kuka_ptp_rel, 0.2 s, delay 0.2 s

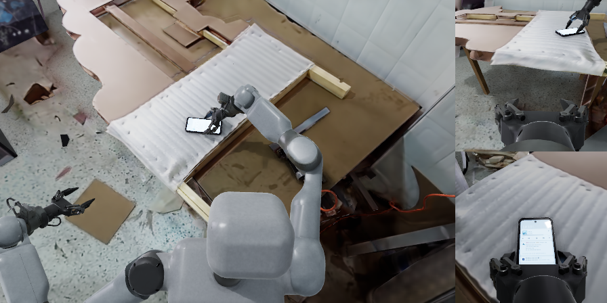R joints 38 81 -84 44 69 -21 -59, 665 120 90, 6 61 -79, 100 -6 4, 89. L joints 126 -37 -112 -94 -39 23 74, 298 565 131, 70 -41 -58, -51 -86 0, 89. Camera -89 5 1184, 49 0 -87, 2 -100 1

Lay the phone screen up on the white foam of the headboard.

R: PTP_REL {A1 1.73, A2 -2.32, A3 -0.23, A4 1.36, A5 -0.30, A6 0.04, A7 -1.61}
R: GRIP(89.4)
